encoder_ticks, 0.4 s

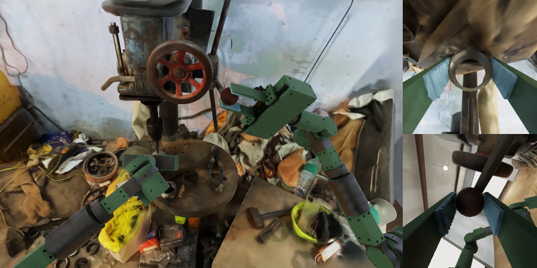R joints 148 -104 -105 -66 104 63 13, 492 125 698, -6 93 35, 26 35 -90, 37. L joints -126 -63 140 -110 -13 80 131, 653 306 352, 70 -8 -71, 11 99 -1, 54. Camera 110 236 918, 77 -11 -63, -10 -99 4
3727,863,854,1298,3226,2762,2194,37,612,1327,3645,794,1903,2959,3540,54

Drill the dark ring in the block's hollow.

3798,856,864,1260,3127,2639,2610,25,612,1327,3645,794,1903,2959,3540,14
